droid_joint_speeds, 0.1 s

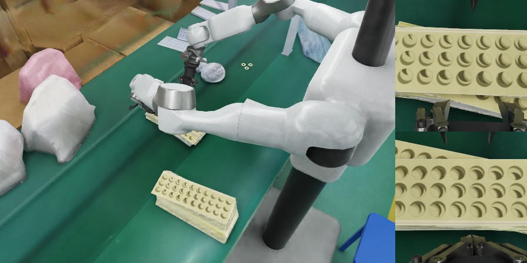R joints 24 64 -91 50 49 -5 -58, 612 -119 85, -2 39 -92, 100 4 0, 0. L joints -24 -76 92 -49 -54 15 48, 605 22 86, 2 -40 -92, -100 -4 0, 63. Camera 32 686 1031, 34 -55 -76, -85 -53 0

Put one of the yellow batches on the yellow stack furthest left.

[0.00, 0.00, 0.00, 0.01, 0.00, -0.01, 0.00, 1.00, -0.01, 0.00, 0.01, -0.02, -0.01, 0.00, -0.01, 0.30]
